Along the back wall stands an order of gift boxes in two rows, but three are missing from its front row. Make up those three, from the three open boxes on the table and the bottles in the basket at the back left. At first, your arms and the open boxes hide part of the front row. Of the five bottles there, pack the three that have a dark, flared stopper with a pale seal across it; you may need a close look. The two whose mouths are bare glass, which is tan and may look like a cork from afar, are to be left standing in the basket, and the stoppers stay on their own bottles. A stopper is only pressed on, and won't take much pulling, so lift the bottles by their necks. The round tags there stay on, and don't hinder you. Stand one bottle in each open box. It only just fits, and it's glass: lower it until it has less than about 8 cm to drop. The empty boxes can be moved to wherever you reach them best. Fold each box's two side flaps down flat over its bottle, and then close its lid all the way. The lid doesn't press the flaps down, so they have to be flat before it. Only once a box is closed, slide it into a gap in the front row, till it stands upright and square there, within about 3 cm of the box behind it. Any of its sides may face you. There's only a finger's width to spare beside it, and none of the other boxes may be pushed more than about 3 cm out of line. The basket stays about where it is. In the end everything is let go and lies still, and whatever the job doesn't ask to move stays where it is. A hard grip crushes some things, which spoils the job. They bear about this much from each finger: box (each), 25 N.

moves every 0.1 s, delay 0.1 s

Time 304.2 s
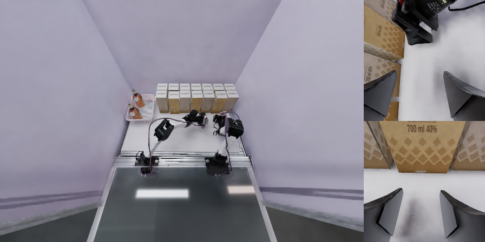C558 R598729407501515599600501499059 L564715386595527516498556417075

R500491500
R500494501
hold
R500503499
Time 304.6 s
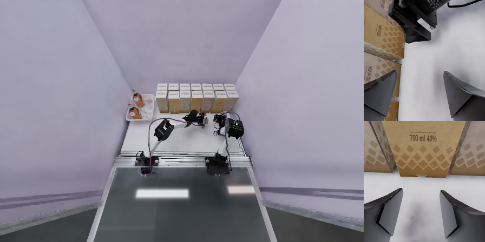C558 R598726407500512599600500500059 L564715386595527516498556417075

R500503499
R500503499
R500503499
R500503499
R500503500
R500503500
R500502500
R500502500
R500502500
R500502500
R500502500
R500502500
R500502500
R500502500
R500502500
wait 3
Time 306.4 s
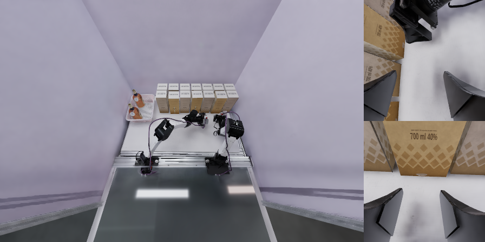C558 R598726407500513599600500500059 L564715386595527516498556417075

done
